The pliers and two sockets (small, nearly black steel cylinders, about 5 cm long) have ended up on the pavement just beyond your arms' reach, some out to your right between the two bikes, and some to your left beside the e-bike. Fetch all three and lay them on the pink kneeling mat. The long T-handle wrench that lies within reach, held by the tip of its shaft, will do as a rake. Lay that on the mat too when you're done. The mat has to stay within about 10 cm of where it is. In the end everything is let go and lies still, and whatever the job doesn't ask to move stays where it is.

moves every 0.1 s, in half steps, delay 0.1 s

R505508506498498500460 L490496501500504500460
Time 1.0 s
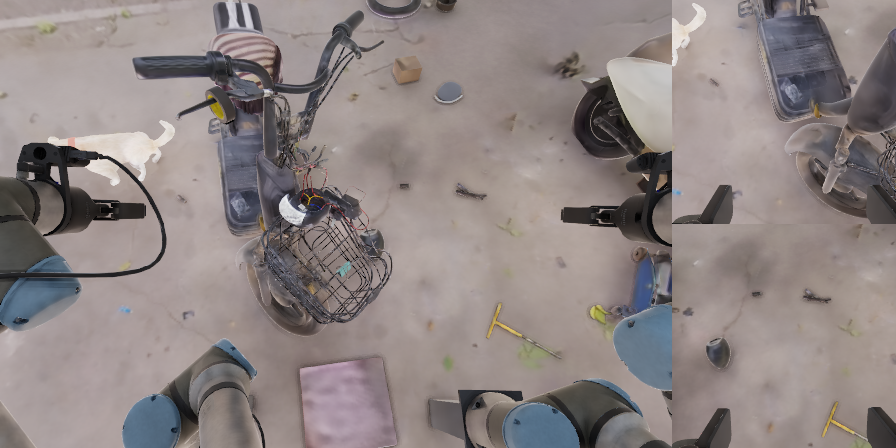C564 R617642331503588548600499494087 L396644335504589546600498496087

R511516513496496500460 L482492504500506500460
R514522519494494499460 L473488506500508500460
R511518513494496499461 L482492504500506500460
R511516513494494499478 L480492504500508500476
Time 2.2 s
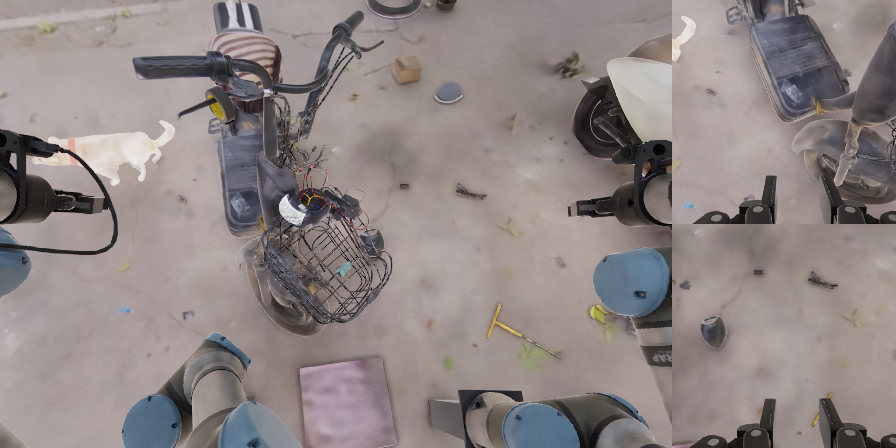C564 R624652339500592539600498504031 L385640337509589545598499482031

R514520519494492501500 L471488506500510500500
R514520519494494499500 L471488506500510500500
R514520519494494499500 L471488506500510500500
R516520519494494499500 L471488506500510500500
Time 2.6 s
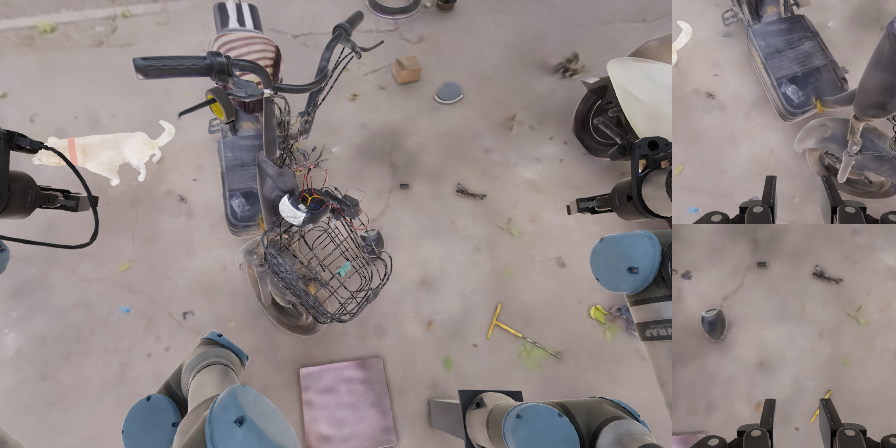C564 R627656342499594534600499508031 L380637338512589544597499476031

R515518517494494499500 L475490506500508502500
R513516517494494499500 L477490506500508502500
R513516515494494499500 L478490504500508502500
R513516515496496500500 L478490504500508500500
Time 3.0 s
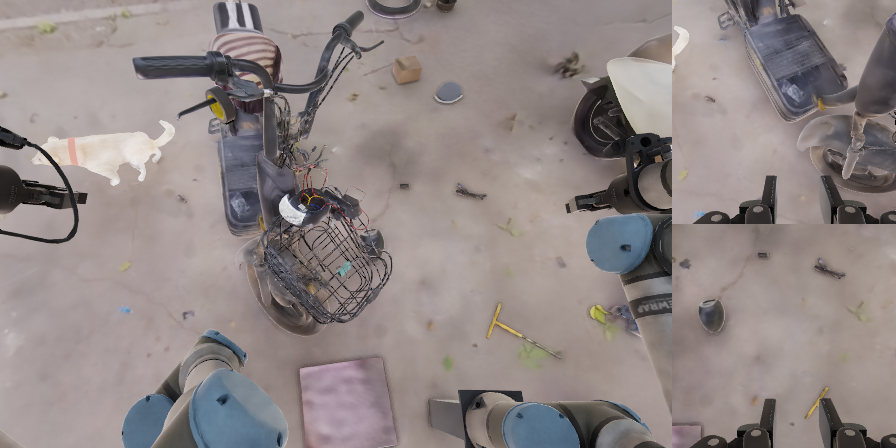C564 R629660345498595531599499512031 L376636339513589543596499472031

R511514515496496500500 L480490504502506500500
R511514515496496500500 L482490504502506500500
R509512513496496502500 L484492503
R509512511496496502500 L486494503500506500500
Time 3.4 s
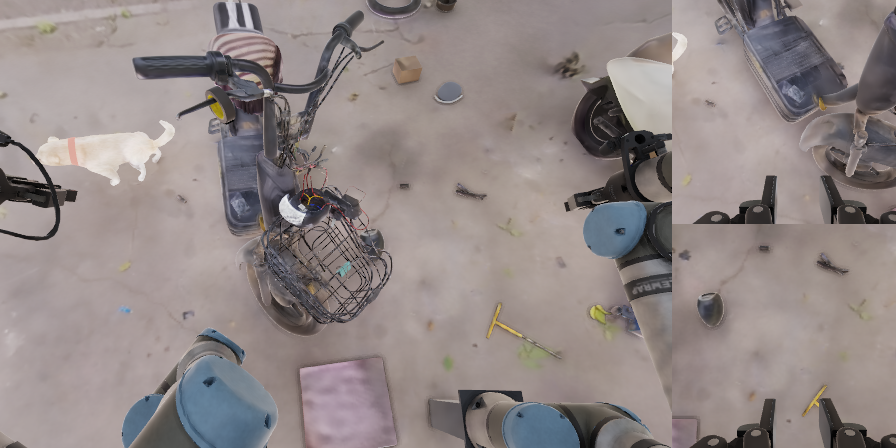C564 R631663347497596528599499515031 L373634340515589543595500468031

R507508509 L488494503
R507508509498498500500 L486494503500504500500
R505506506498498500500 L488494503
R503504506 L492496501
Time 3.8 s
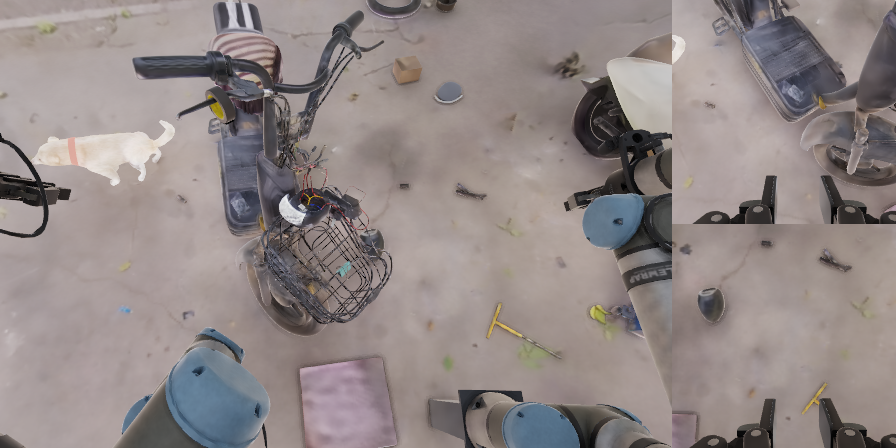C564 R632665349496596526599500516031 L371634340516589543594500466031

R503502506 L494496501500502500500
R503504506498498500500 L494496501500504500500
R505504506 L492496503
R505504506 L492496503
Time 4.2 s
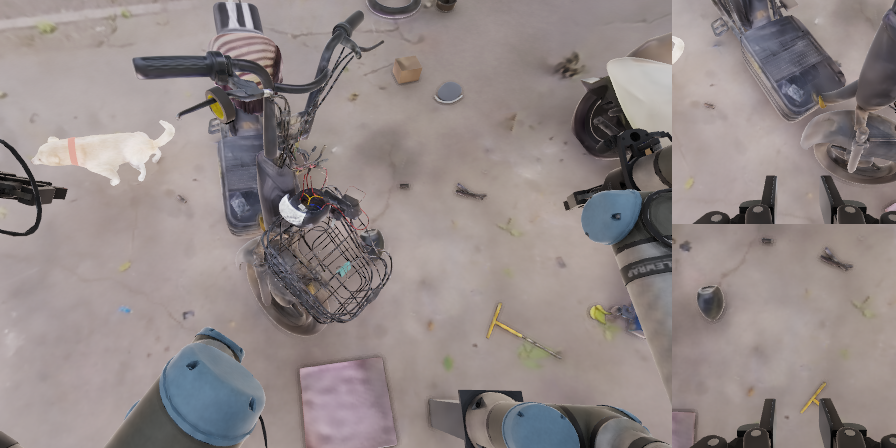C564 R633666350496597525598500518031 L369633340517589543593499464031

R504504504 L492496501500502500500
R503504506498498500500 L494496501
R504502504 L494496501
R504502504 L496496502500502502500
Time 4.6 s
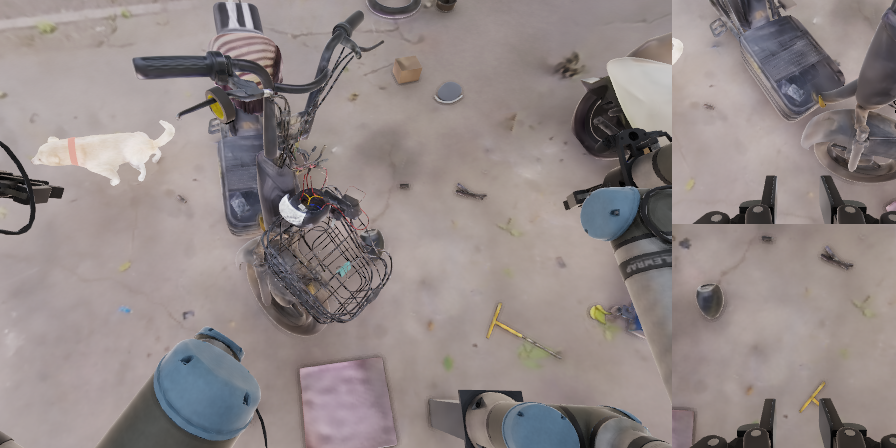C564 R634667350496597524598500519031 L368633340517589542593499463031

R502502504 L494496501
R502502504 L496498502
R504502504 L494498501
R504502504498498500500 L494498501500502500500
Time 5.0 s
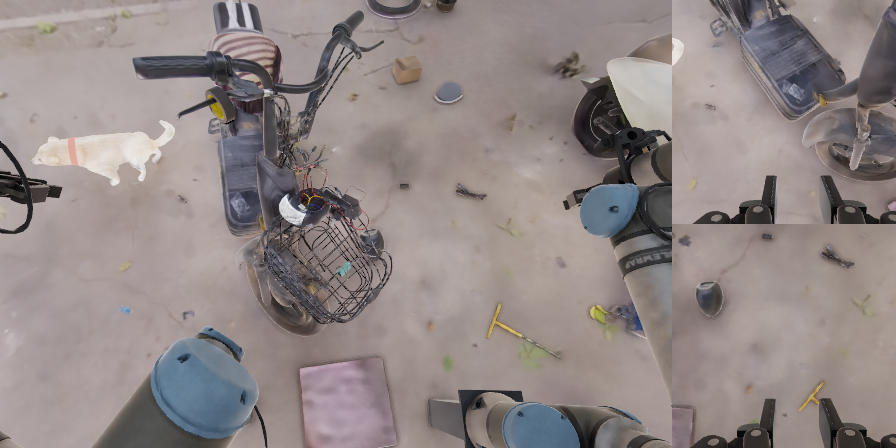C564 R634667351496597523598500519031 L368632341517589542593500462031

R504504504 L494496501
R502502504 L496496502
R502502504 L496496502
R502502504 L494498501500502500500
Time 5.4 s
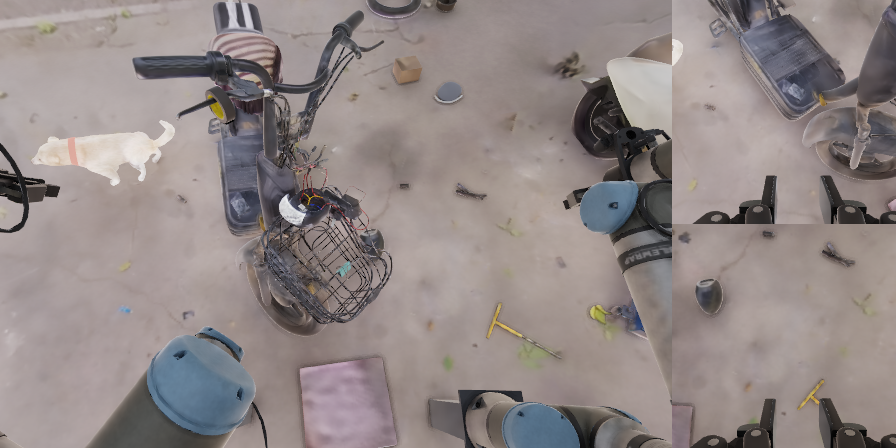C564 R635668351496597522598500520031 L367632341518589542592500461031

R504502504 L496498502
hold
hold
hold
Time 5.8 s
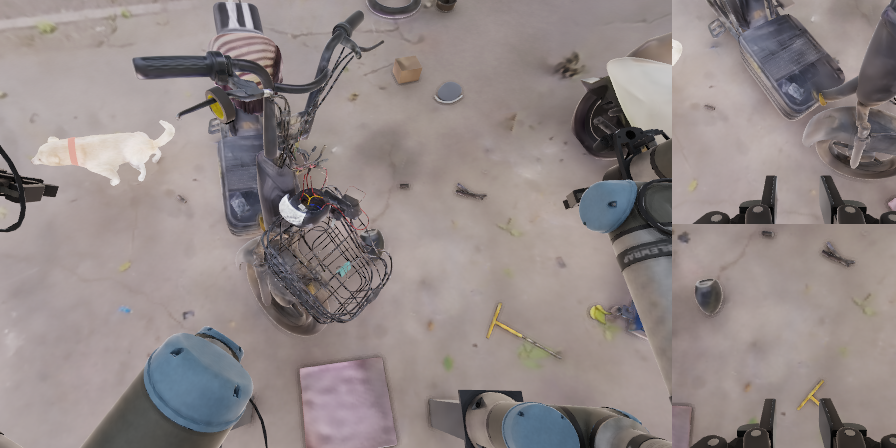C564 R635668352496597522598500520031 L366632341518589541592500461031

hold
R501504506500498500500
R510522519498496498500
R525550536498492496500
R542582554498488496500
R555614565497484494500
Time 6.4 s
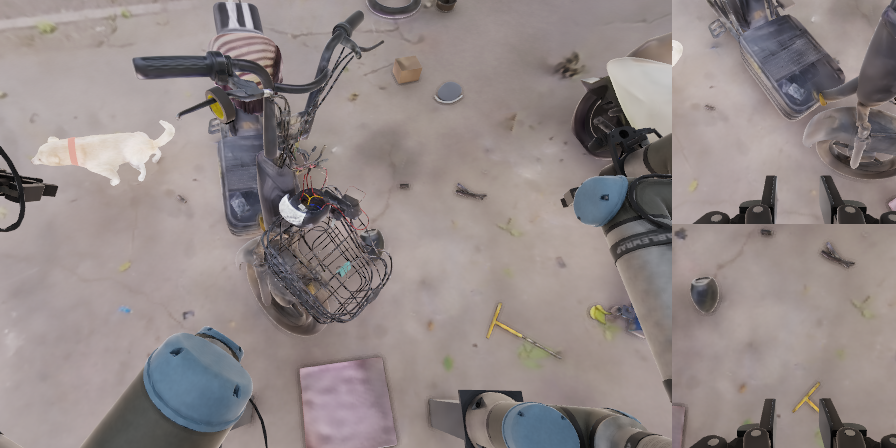C564 R638674356496598522597499523031 L366632341518589542592500461031

R568644570495480494500
R580672569495478492500
R591698560493476491500
R599724543493474491500
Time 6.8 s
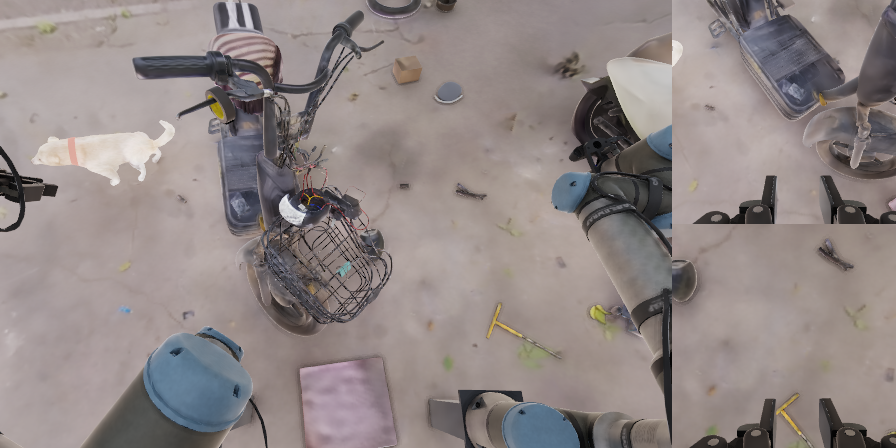C564 R650700369498598519593495535031 L366632341518589542592500461031

R605744521491470491500
R605760495491470493500
R601770467491468493500
R594774438490468495500
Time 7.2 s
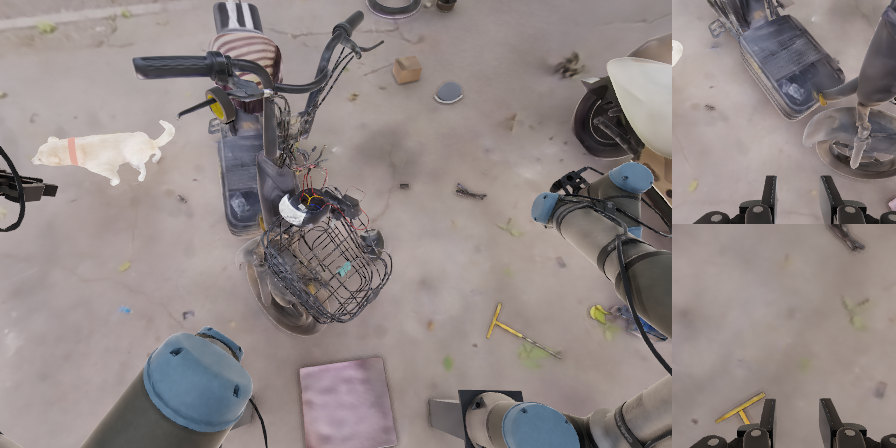C564 R669745373500599514585493552031 L366632341518589542592500461031

R584770409490468495500
R568762387490470495500
R552748366490470497500
R535728352490470497500
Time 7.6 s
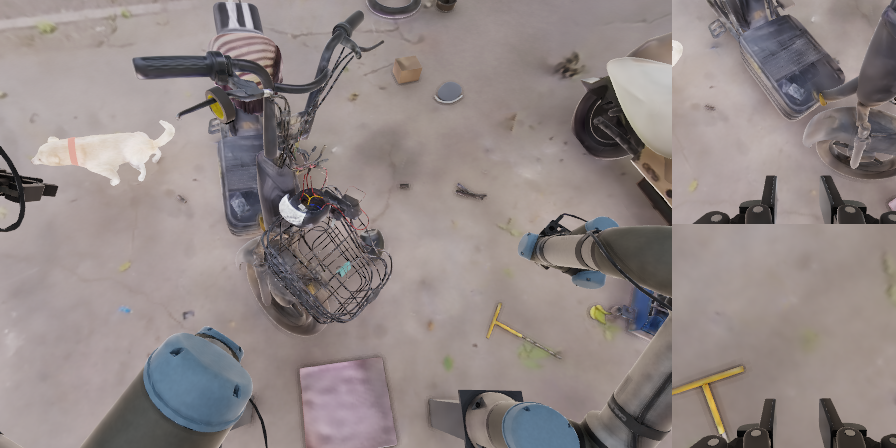C564 R684793356501600509573493568031 L366632341518589542592500461031

R521704345490472499500
R507678348490476499500
R496652357492478501500
R487624370494480501500
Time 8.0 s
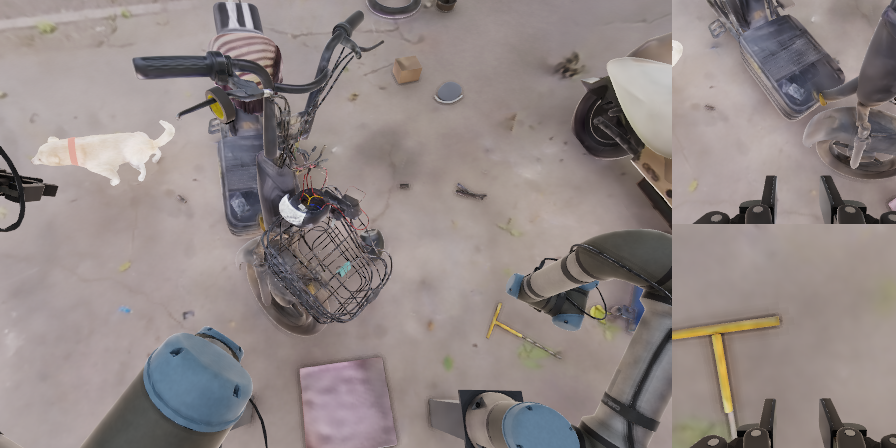C564 R688830330501600503560497580031 L366632341518589542592500461031

R485596390496484502500
R485568416496488500500
R490540449496494500500
R494518475
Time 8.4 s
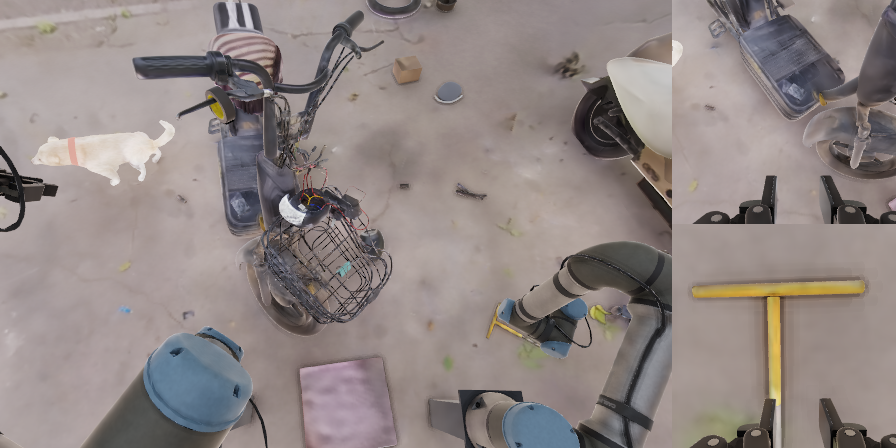C564 R685846311500600500552500586031 L366632341518589542592500461031

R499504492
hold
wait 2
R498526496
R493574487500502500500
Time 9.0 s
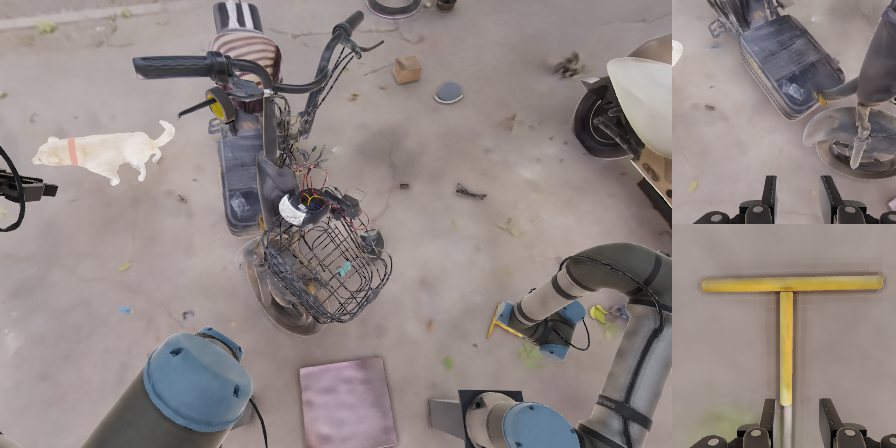C564 R685848309500600500551500586031 L366632341518589542592500461031

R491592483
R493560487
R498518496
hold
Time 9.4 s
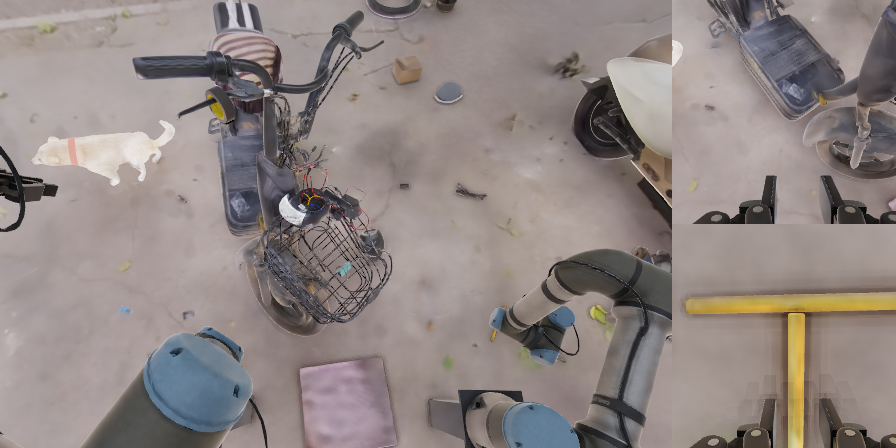C564 R684860307500600500552500585031 L366632341518589542592500461031

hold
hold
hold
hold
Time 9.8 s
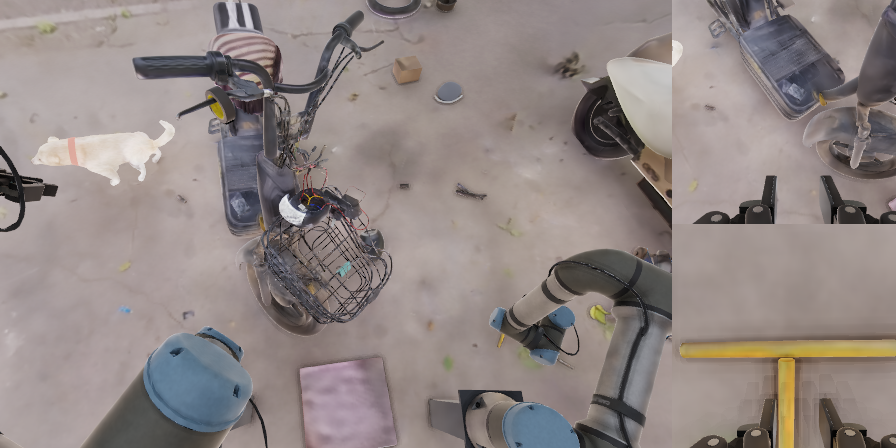C564 R684860307500600500552500585031 L366632341518589542592500461031

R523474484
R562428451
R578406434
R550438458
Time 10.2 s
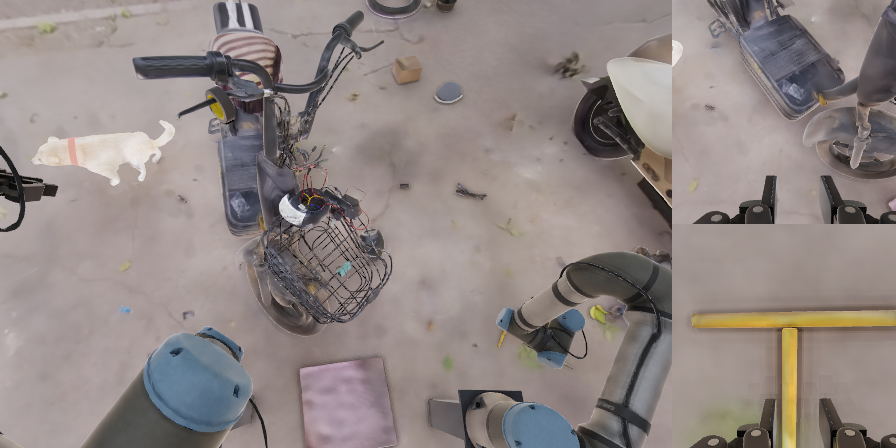C564 R690853302500600500552500585031 L366632341518589542592500461031

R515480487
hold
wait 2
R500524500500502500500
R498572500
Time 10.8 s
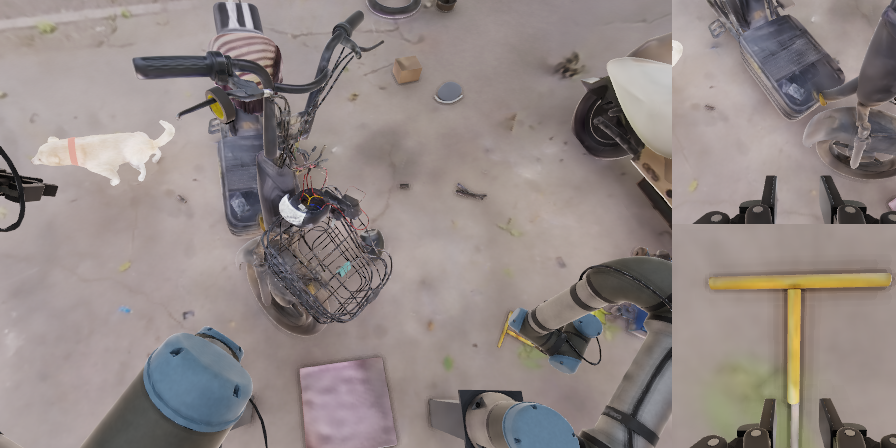C564 R694848299500600500552500585031 L366632341518589542592500461031

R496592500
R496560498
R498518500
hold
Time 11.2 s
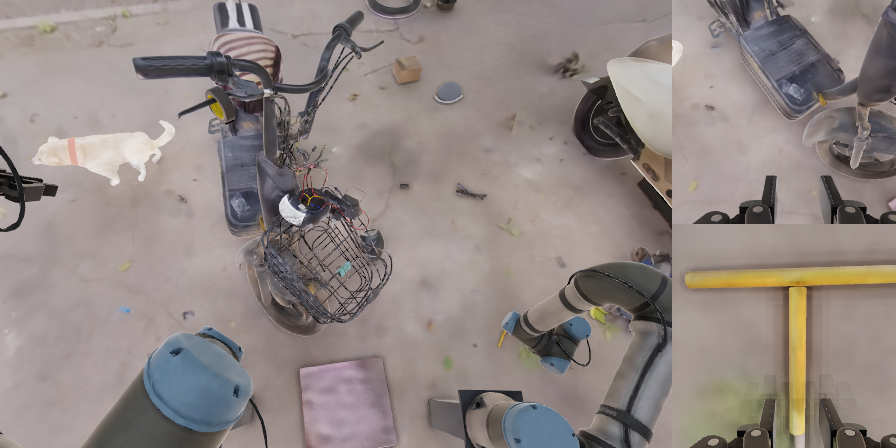C564 R694860298500600500553500585031 L366632341518589542592500461031

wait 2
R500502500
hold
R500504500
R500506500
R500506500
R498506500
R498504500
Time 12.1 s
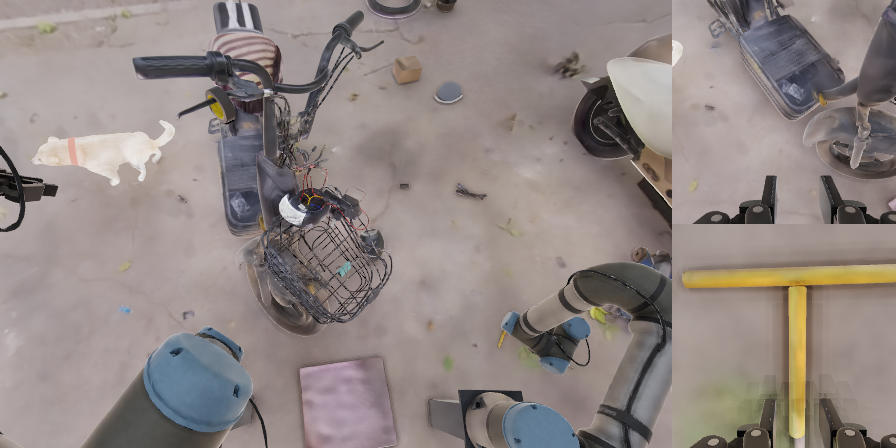C564 R694861299500600500553500585031 L366632341518589542592500461031

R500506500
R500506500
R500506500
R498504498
